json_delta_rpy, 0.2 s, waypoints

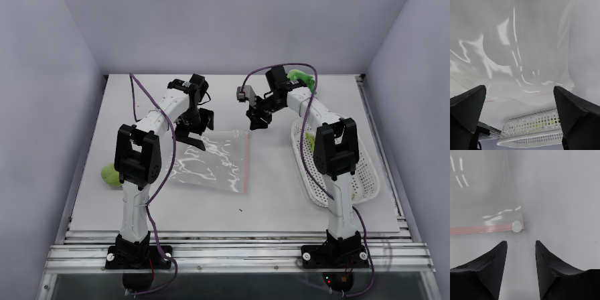R 459 -63 89, 8 67 -74, 99 -12 0, 35. L 389 105 101, 5 -6 -100, 95 -30 6, 83. Camera -165 38 972, 50 0 -87, 0 -100 0

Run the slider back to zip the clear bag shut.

{"right": {"position": {"x": -3.4, "y": 6.5, "z": -6.3}, "rotation": {"roll": 1.9, "pitch": 0.4, "yaw": 1.9}, "grip": 0.41}, "left": {"position": {"x": 2.0, "y": 2.4, "z": -29.8}, "rotation": {"roll": 2.0, "pitch": 1.7, "yaw": 0.4}, "grip": 1.00}}
